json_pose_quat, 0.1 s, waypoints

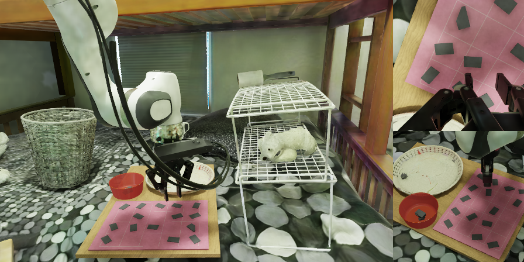R 513 108 92, 1 -2 -100, -99 13 -1, 36. Camera 225 -512 488, 50 82 -29, 85 -53 -4
{"arm": {"position": [0.513, 0.108, 0.092], "rotation": [0.005, 0.659, -0.752, 0.012], "gripper": 0.036}}

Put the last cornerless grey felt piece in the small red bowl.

{"arm": {"position": [0.540, 0.038, 0.072], "rotation": [-0.013, 0.745, -0.667, 0.016]}}
